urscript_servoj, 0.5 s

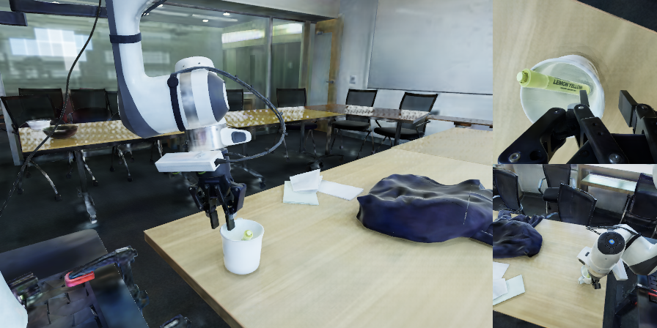R joints 13 24 0 -144 -43 165 30, 428 110 93, 7 -17 -98, -38 91 -18, 38. Camera 99 -389 413, 59 75 -29, 79 -62 1
servoj([0.2244, 0.4121, 0.0059, -2.5100, -0.7447, 2.8725, 0.5307])
rq_move(145)

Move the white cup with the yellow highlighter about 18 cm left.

servoj([0.2498, 0.4707, -0.0299, -2.4768, -0.7804, 2.9023, 0.5643])
